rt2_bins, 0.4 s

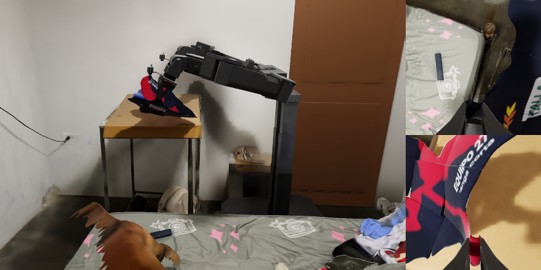R 501 -152 204, 48 15 -86, 24 -97 -4, 9. L 550 211 200, 47 7 -88, 15 -99 0, 14. Camera 530 1783 585, -10 -93 -34, -99 11 0

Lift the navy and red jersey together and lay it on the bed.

0 120 164 129 127 129 134 255 117 162 129 128 125 128 255
